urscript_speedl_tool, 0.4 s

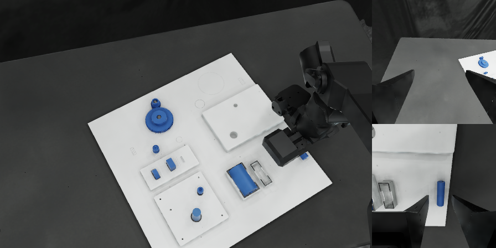R 232 717 303, 1 100 0, 85 -1 53, 38. L -327 468 118, -19 63 75, 97 0 25, 86. Camera 759, -1 90 44, 100 1 0

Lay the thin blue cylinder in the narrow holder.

speedl(in_tool([-0.002, -0.002, 0.003, 0.00, 0.00, 0.01]), a=5) # right
rq_move(143) # right
speedl(in_tool([0.000, 0.000, 0.000, 0.00, 0.00, 0.00]), a=5) # left
rq_move(0) # left
